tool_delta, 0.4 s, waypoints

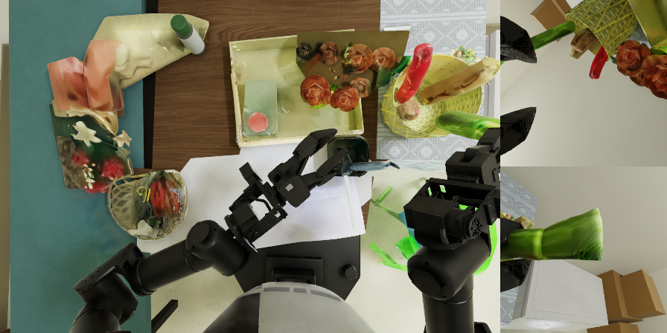R 398 609 67, 70 46 55, 38 41 -83, 13. L 92 615 62, 75 7 66, -42 -72 56, 60. Camera 934, -15 99 2, 99 15 0

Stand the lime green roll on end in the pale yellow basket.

R479502517500500501496 L500499499501500502502
